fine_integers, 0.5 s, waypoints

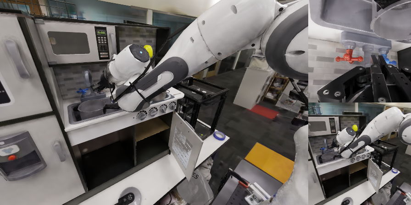R 772 292 599, 77 20 -60, -26 96 -2, 6. Camera 154 464 859, 66 -58 -48, -64 -77 5
77163,29221,59865,-3057,21996,1256,584

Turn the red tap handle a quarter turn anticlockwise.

78395,27382,60325,-2233,21483,1031,40
